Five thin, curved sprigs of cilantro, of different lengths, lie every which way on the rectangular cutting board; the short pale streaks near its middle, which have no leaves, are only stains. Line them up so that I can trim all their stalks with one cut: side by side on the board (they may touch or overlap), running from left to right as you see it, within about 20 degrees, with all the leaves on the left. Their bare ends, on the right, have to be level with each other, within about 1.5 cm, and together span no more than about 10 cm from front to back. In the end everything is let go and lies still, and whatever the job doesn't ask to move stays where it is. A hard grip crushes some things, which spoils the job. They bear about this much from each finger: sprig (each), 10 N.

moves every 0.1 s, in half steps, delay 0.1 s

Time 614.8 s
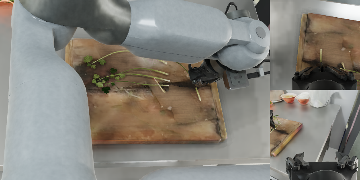C561 R657677338465559572590498545090e633657211 L568704367500598518410508458003e486604334

L410510588502408502500
L408522584500408500500
L425536567500424500500
L442542549500440500500e516514499
L473538523498468500500e520504501
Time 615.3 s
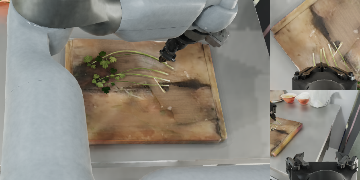C561 R657677338465559572590498545090e633657211 L548710385488598514462508408003e485606333

L487528513502492502500
L502520502
L502516494
L502508498500500502509
L502506498500500500509e510488504
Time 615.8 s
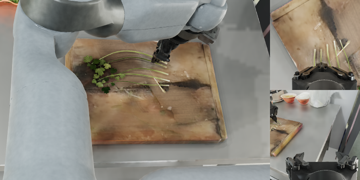C561 R657677338465559572590498545090e633657211 L546713388486598514466509406004e487607334

L502504496500502500507e508488504
hold
L504500498
L504502498
L504502496
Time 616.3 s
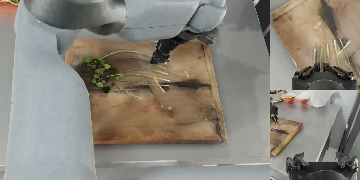C561 R657677338465559572590498545090e633657211 L546714387486598514466509407011e487606334

L502502496
hold
hold
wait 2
L500494500
L500488500
